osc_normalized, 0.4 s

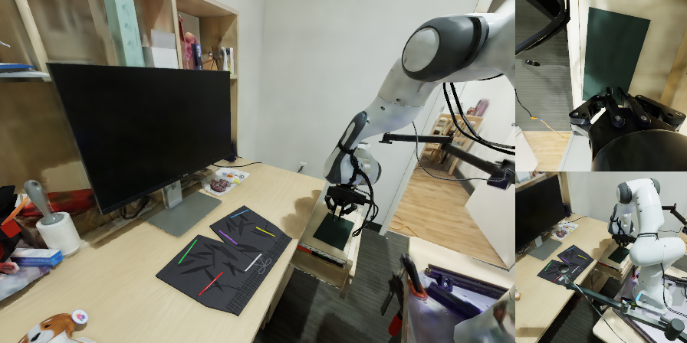R 375 -413 -38, 0 0 -100, 99 15 0, 21. Camera 277 390 526, 49 -75 -45, -82 -57 6

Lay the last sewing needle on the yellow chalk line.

[0.003, 0.011, -0.078, -0.011, 0.006, 0.021, 0.52]
